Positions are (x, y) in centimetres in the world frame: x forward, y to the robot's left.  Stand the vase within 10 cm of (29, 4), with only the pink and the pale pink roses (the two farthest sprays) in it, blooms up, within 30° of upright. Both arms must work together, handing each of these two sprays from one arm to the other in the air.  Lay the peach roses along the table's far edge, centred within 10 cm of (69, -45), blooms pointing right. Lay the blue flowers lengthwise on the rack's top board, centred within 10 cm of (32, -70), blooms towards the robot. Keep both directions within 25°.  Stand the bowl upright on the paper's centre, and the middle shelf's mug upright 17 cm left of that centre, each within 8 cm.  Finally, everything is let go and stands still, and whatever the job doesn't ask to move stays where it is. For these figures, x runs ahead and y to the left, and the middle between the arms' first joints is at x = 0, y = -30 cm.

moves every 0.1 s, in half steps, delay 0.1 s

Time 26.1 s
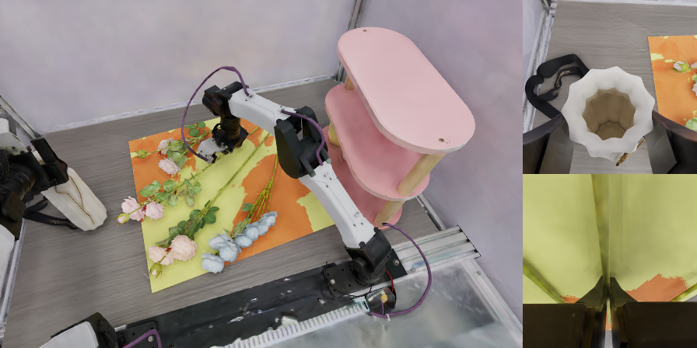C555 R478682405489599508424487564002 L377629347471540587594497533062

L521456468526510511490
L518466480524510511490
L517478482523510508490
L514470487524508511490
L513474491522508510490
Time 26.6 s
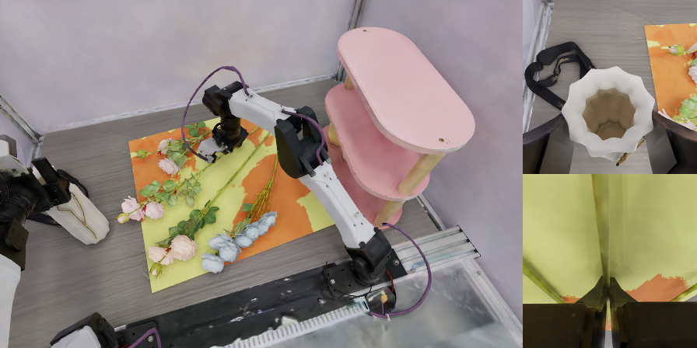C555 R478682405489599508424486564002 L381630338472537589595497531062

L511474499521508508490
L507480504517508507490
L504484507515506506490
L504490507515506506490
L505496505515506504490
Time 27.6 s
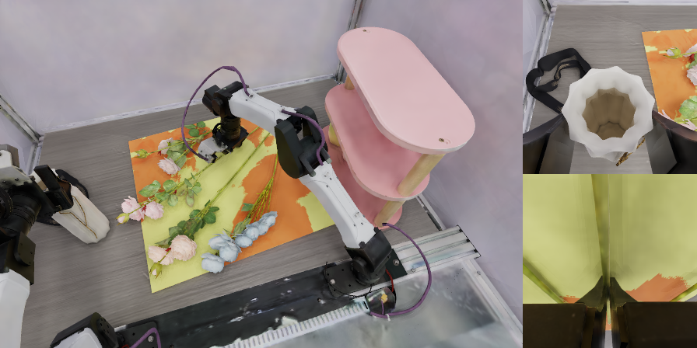C555 R478682405489599508424486564002 L382630337472530591596499530062

L503500503506504502490
L503500503506504502490
L503500503506504502490
L504500501
hold
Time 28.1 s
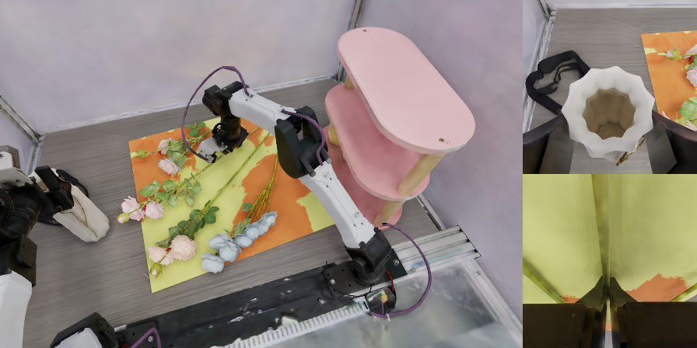C555 R478682405489599508424486564002 L382630337473528592596499529062

hold
hold
hold
R502470499499502502499 L502500501501502498525
R505442495499502504499 L502500501501502498525
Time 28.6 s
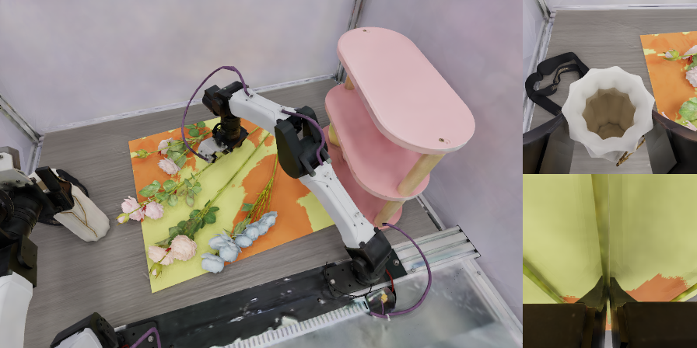C555 R478682405489599508424486564002 L382630337473527592596499528062

R508416488495510517499 L502500501501502498523
R508392488494520529499
R503382488495530540499 L505502474
R501386488494536546499 L511500451
R490408485492536545499 L522492427
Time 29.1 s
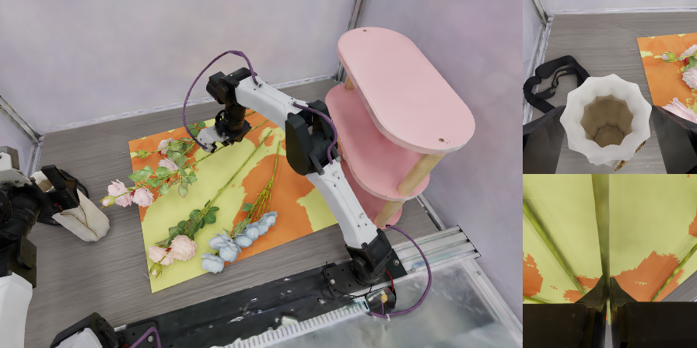C555 R479669401478597503431482570002 L382628337474525593596499527085

R473424484490536543499 L535492416
R466448495494528536499 L533506434491504493500
R463454498495528532499 L543502450489508493500
R465454499496528530499 L550486462492514492500
R461446498498528531499 L560466464495516495500
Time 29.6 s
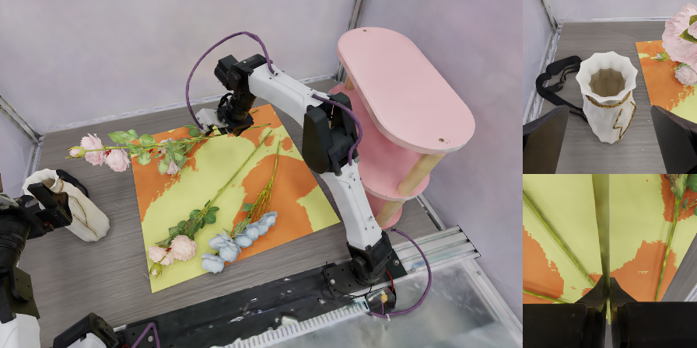C555 R477658397460592502448476582002 L387622324474520594596499527085

R466448501501522527499 L549454472501514498500
R462442502500524529499 L551444481504516499500
R458442501500524529499 L557446489503522497500
R453440497497526532499 L566436493505526495500
R457450499499520527499 L556444493505522495500
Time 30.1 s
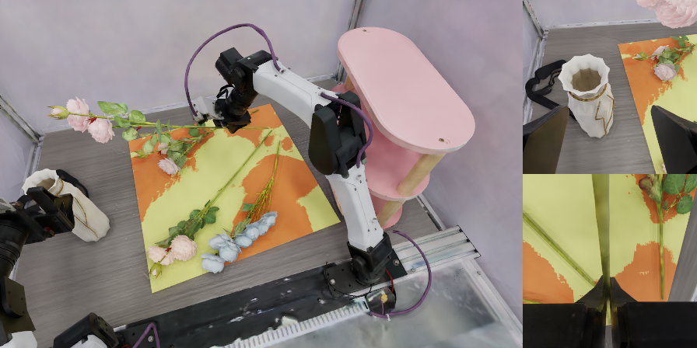C555 R474651395450586505463474589002 L395613321483516597598499518085

R450438495497524532499 L566438510508530494500
R443426495496530538499 L572432524509536490500
R437414489492536543499 L586418540511546489500
R432400490493540550499 L587408553513550489500
R430392489492540552499 L586402557517548490500
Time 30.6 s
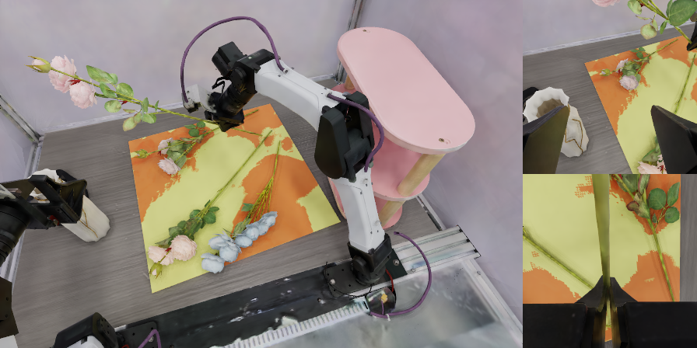C555 R468643390439579508481476595002 L409601325506510599600496494085

R433390488492540554499 L586396557519548491500
R436386484491538556499 L590390556523548492500
R437384481490536558499 L591386554525548492500
R440376469492534560499 L595386553525548492500
R442368463495532563499 L600388552525550492500
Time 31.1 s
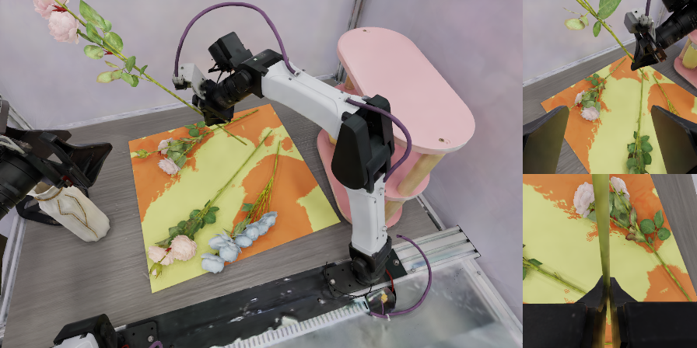C555 R460629383424564515507485599002 L426586337538500592592493462085

R446360446499530566499 L600388550525548492500
R449354436502530569499 L601390546525548492500
R457364445507526564499 L580410532522536494500
R464378463509524558499 L556428515518526495500
R471396486509522550499 L535442501514516495500
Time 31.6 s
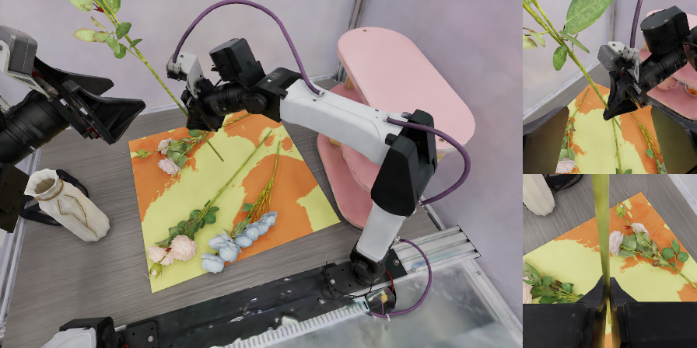C555 R454610364410539521521496598002 L445572349565489575575495434085

R475416499509522542499 L525448499512512495500
R479428502509520536499 L522458502507508496500
R481434503508518531499 L518472503503506497500
R484434506509516529499 L512478501
R487434511511516528499 L506480500
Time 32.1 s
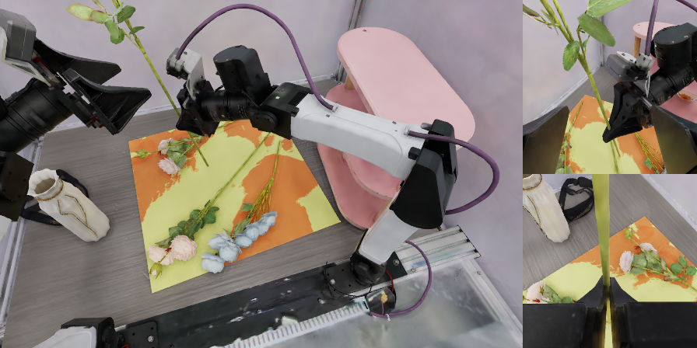C555 R452605359407529524525500597002 L447568349569485571572498430085

R489438511512516526499 L504482499
R489442509510514525499 L504482499
R488442507510514524499 L504482499
R489444509510514524499 L504486501
R488448515509514521499 L502494501
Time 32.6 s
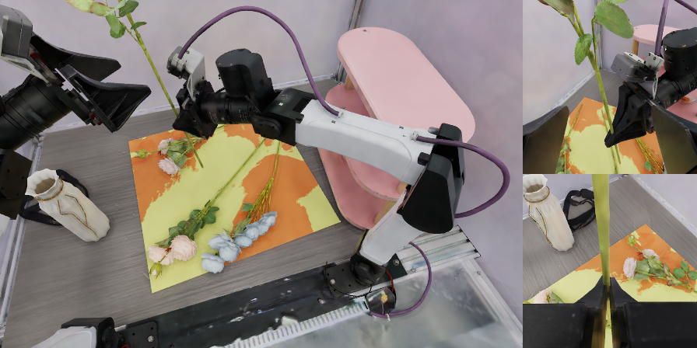C555 R452602357406524526527501596002 L448565349569484570571499429085

R490452520509512519499 L499504504
R491454525509512519499 L498508506
R492456523510512517499 L499508504
R492456523510512517499 L499506504
R492460521508510515499 L498502501
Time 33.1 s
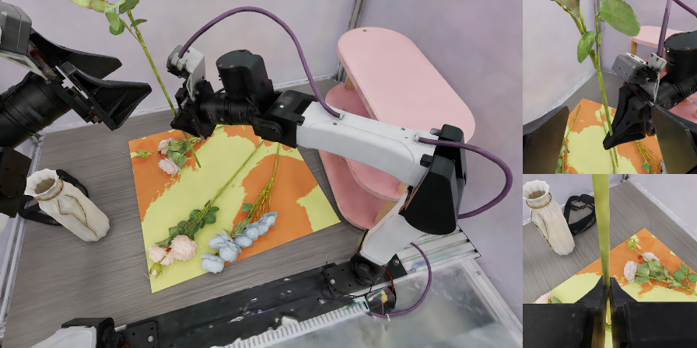C555 R451600357406521528529501596002 L449565349570484570571498429085

R492466514507508512499
R493474509506504510499
R495480505504502507499
R496488501
R496494499
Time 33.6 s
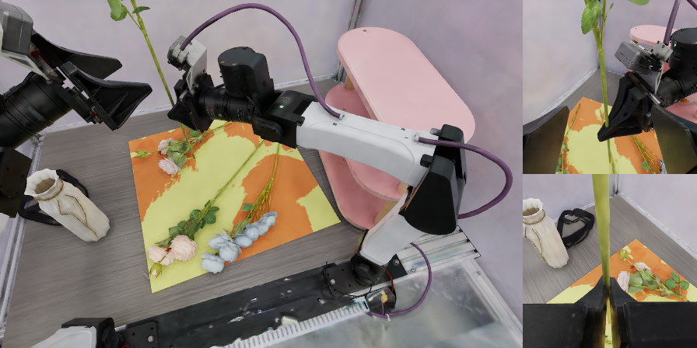C555 R450596359407514533533499594002 L449566349569484571571497430085

hold
hold
hold
hold
L510498515501500498460
L520498532501500498460
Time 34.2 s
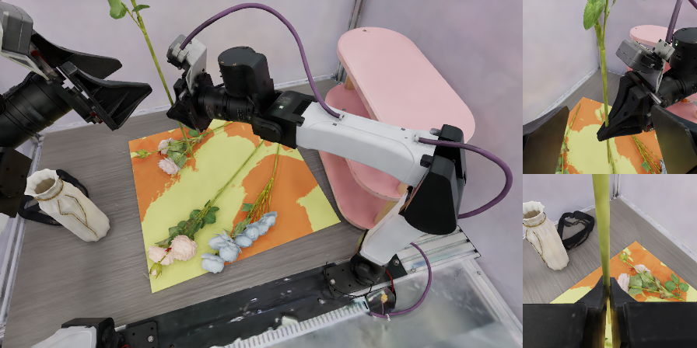C555 R450595359407513533533499594002 L449566349569484571571497430080

L529498545501500498466
R500504500 L528498549501498498492
R500508500 L519496538502496499495
R500508500 L513488527506496500500
R500508500 L513484520508498500500
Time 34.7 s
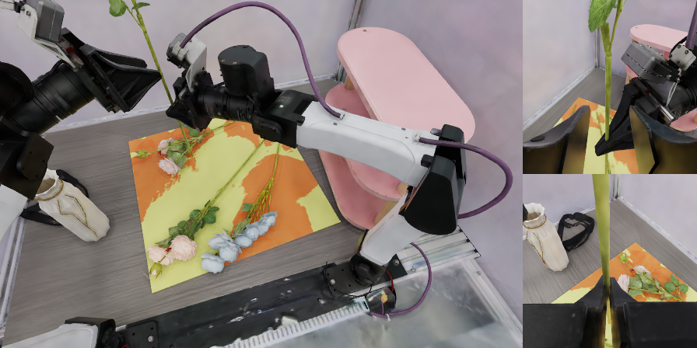C555 R450595359407513533533499594002 L454567356569486571571493429040

R500508500 L513484520508498500500
R499506502 L512488518508498502500
R499506502 L510492517508498502500
R499504502 L510490515508498502500
R499504502 L510490515508500502500
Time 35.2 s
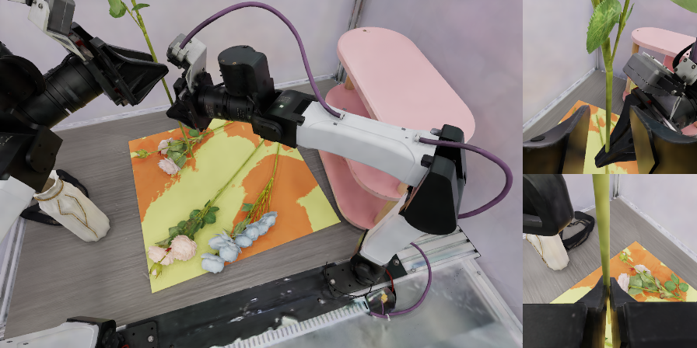C555 R450595359407513533533499594002 L456567359569486571571493430040

L512490518510500503500
L506492514510498503500
L506492510510498503500
L501488504510498503500
L501488504510500503500
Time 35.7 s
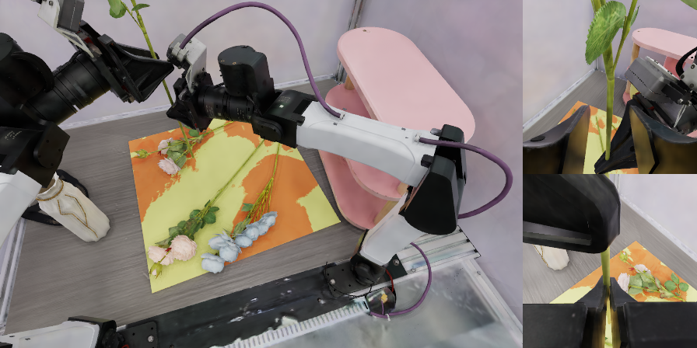C555 R450595359407514533533499594002 L458567361569486571571492430040

L499488502510500503500
L501488502510500503500
L501490502510500503500
L501494502506500502500
hold
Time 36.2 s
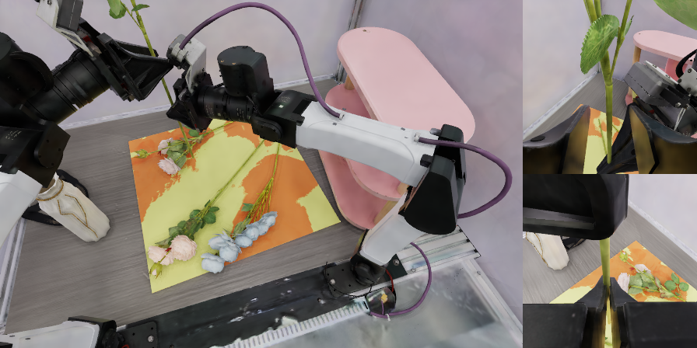C555 R450595359407514533533499594002 L458566361569484571571495430040

hold
L500500500499500502460
L500500500500500500460
L500502500500500500475
hold
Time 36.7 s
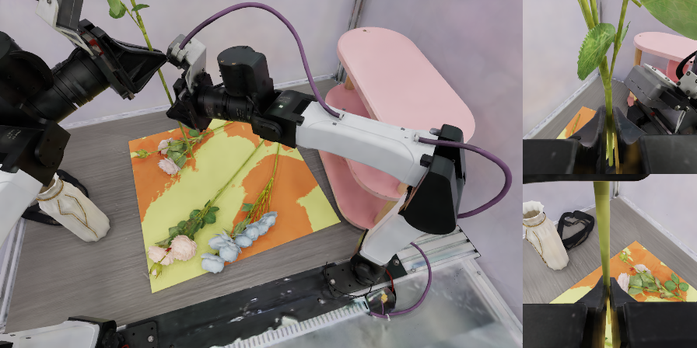C555 R450595359407514533533499594002 L458565361569483571571497430004

hold
hold
hold
hold
hold
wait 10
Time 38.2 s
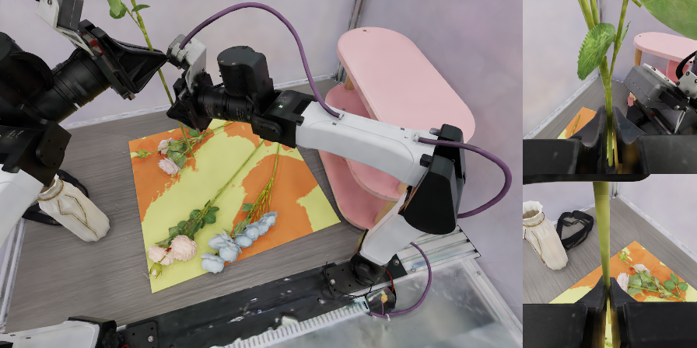C555 R450595359407514534534499594002 L458565361569483571571497430003

hold
R501500498500498500525
R501500498500498500525
R501500498500498500521
L501496498
L499496498
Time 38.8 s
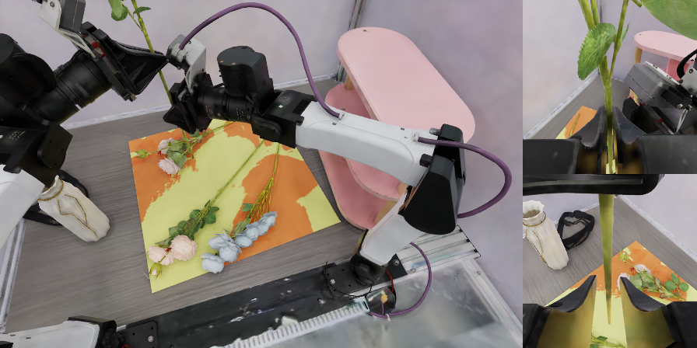C555 R450596359407514533533499594026 L458566362569484571571497430003

L499496498
L499494498
R525496492 L501494496
R550494483 L501494496
R566510495503500490500 L501492496
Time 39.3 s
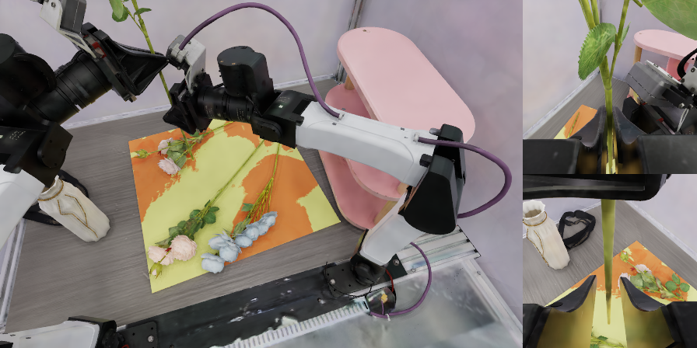C555 R450596358406514532532499595026 L458567362569484571571496430003

R575518514507500481500 L499492498
R553536540512500470500 L485488496500498500497
R533566555513498460500 L473484493500494500497
R515572550511496459500 L467480491500494500497
R505574557511494459500 L450470486502488499497
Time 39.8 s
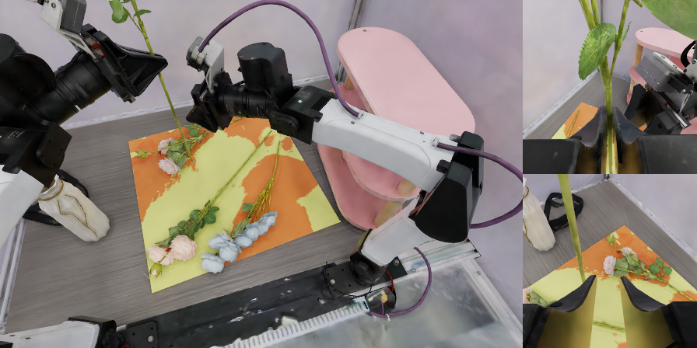C555 R460600364409523534533492594026 L457567362568486572572495431003

R508572560514494458500 L439462481504486499497
R509562558514492462500 L439464479504486499497
R512562561515492461500 L434462478502486499497
R512566561515492461500 L432464477502486499497
R511562557514492462500 L435470480501486498497
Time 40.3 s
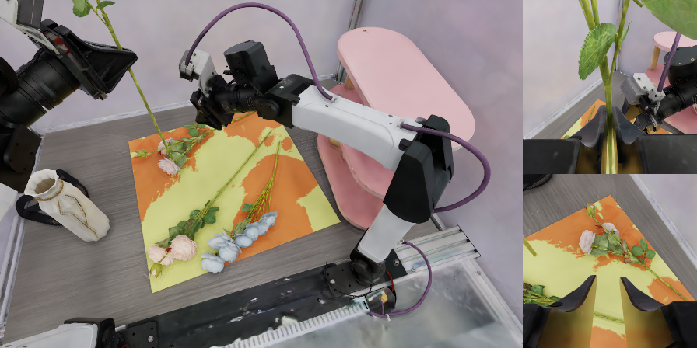C555 R460613375415540534527478594026 L445563360559485579580496440003

R511568557513490460500 L434472478499486498497
R513572558514490456500 L434472476499486498497
R512560553514492462500 L440472477499488498497
R514566554515492459500 L437472474499486498497
R516570554516492457500 L433472473499486498497
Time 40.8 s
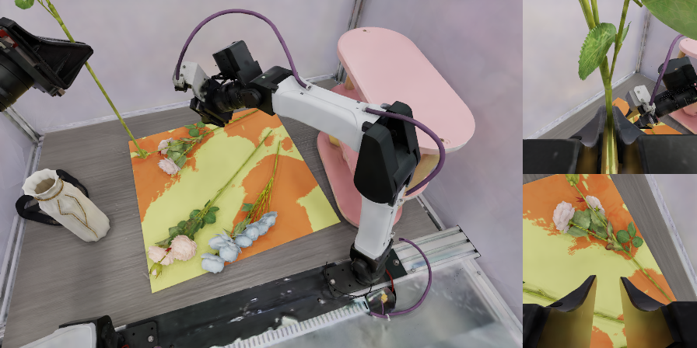C555 R460627386424556533515466593026 L428558357546484587588495453003

R514556547514492462500 L444478476499488498497
R517564550515492459500 L440476475499486498497
R522568549516490457500 L439476473497486497497
R518554547514492462500 L445478475497488497497
R522562549515490461500 L439476473499486498497
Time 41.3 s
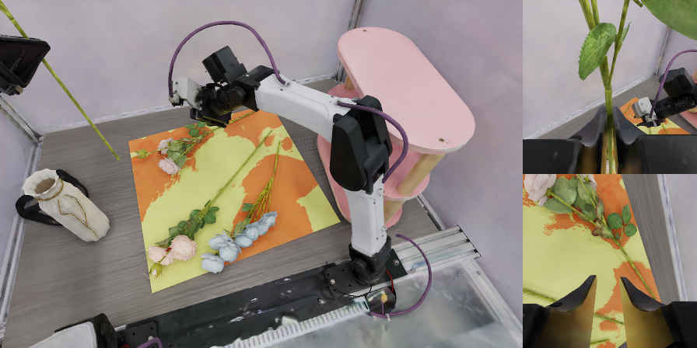C555 R459639395434567534500455590026 L413554353533484593594494466003

R527568553514490456500 L440480471497486497497
R524556548514490462500 L447482475497488497497
R529562554513490460500 L443480474497486497497
R537568554512488458500 L442484476497486497497
R533556553512488462500 L444488478497488497497
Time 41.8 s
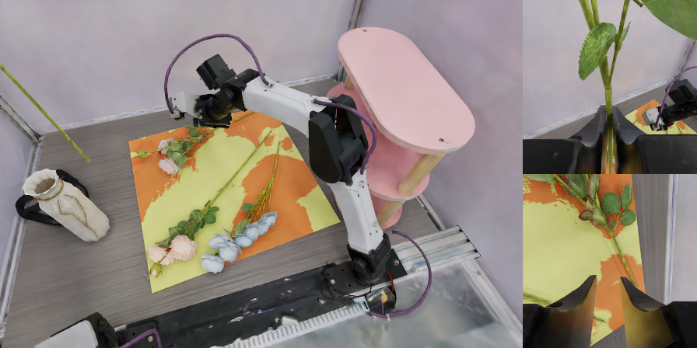C555 R461649403444575535486450586026 L402550349522484596597494477003

R539562556511488459500 L441492480497486497497
R544566558512486458500 L441496482495486495497
R540560559511486459500 L438498483495486495497
R546562558509486461500 L440502486495488495497
R548558551508486465500 L449506490493492494497
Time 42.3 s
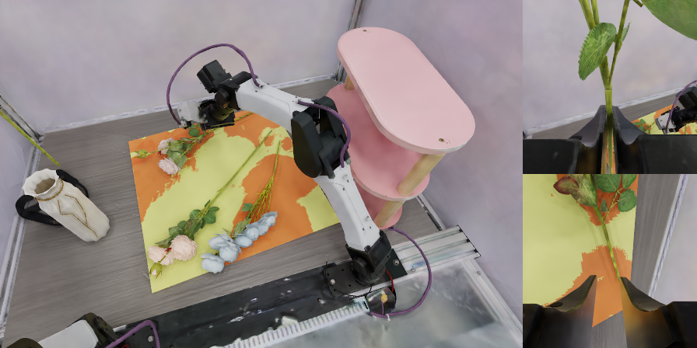C555 R464660414456582538470447579026 L389548343508484598599494491003

R546548544507488469500 L458508495493494494497
R544540537504490470500 L466506495495496496497
R533530530502492476500 L474506497497498497497
R529526524501492480500 L478506498497498497497
R531528515499494481500 L482506499
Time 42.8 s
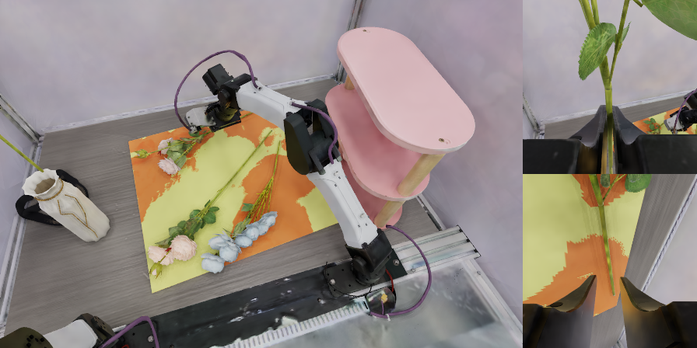C555 R469667423464585539458448574026 L381548341501486599600493498003

R530526512498494483500 L481506501497500497497
R530524512498496483500 L481506501
R528522512498496483500 L483506502497500497497
R526522511498498485500 L483504502
R526522509498498485500 L485502500497500497497
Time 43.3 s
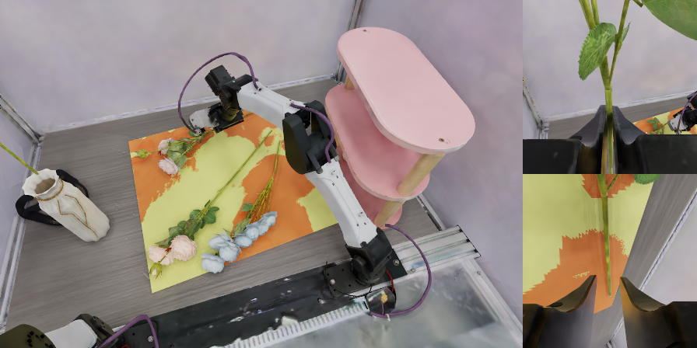C555 R471670426467586540453449572026 L379549340498487599600492501003

R526520505497500487500 L487502501
R524516502497500489500 L491504504
R523514500496500491500 L493504504
R521512499496500491500 L493504504
R521512499496502491500 L493504504
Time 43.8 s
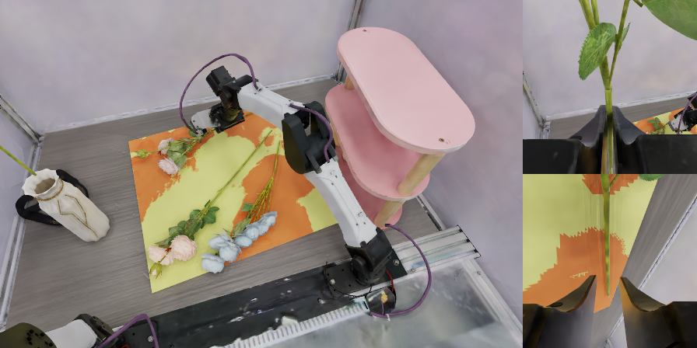C555 R471671427468586540451449571026 L378549340498487599600492501003

R519512499496502491500 L493504504
R517512498496502493500 L498502501
R513510497496502493500
R509506498 L502496499
L502496499
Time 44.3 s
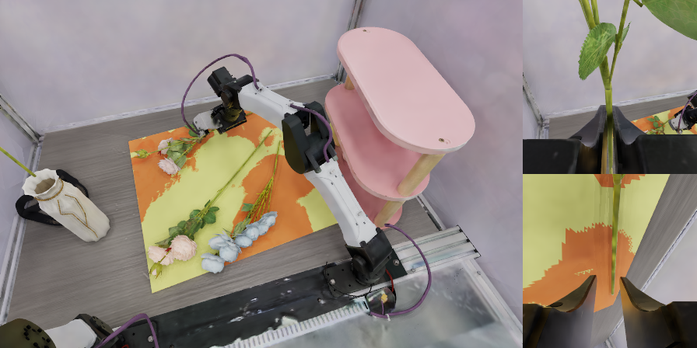C555 R474673427471588538450452572026 L377550341498488599600491501003

hold
hold
R496498499
R496498499
R496498499
R496498499
hold
R496498501
hold
R498498501
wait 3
R490516514503496503500 L500518500
R480532526507494506500 L502532499
R476546533509492507500 L502552499
